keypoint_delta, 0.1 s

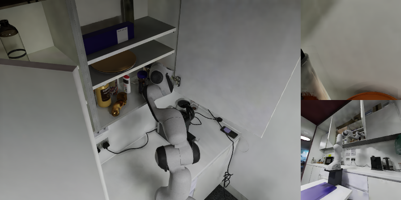R 51 773 1266, 6 31 95, 93 34 -17, 0. Camera 1584, 0 64 77, 100 0 0

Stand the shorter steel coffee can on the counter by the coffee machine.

R498504493495503498494505498
